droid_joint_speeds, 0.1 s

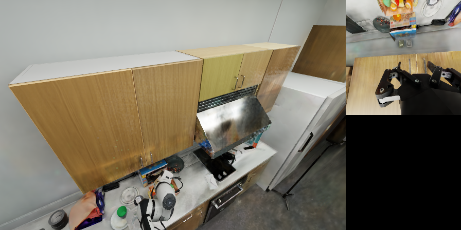R joints 23 -22 -17 -134 15 173 -22, 624 53 564, 84 20 -51, -23 97 1, 88. Camera 19 14 1455, 82 -12 -56, -14 -99 0

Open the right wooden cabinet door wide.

[-0.01, 0.00, 0.01, 0.00, 0.05, 0.00, -0.04, 0.00]
